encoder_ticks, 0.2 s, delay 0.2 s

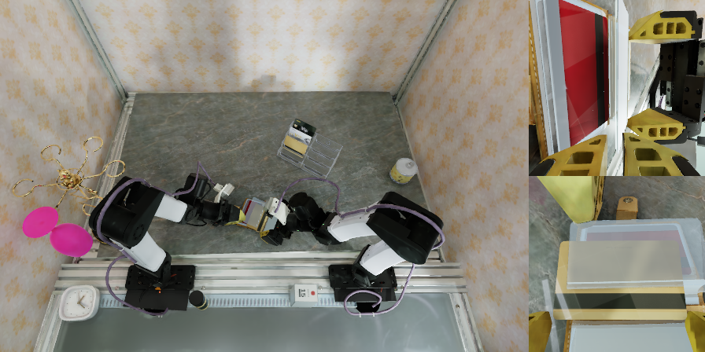R joints 51 86 18 29 -15 -10, 173 -17 24, 26 74 -62, 93 -35 -3, 84. L joints -20 93 20 20 60 -34, 175 62 40, -8 -91 -40, -13 -39 91, 5. Camera -189 15 960, 49 -2 -87, -1 -100 2
2631,3029,2249,2375,1879,1935,84,1824,3104,2273,2275,2735,1663,5

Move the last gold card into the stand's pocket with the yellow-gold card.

2626,3011,2228,2377,1878,1929,79,1831,3084,2278,2248,2721,1668,4
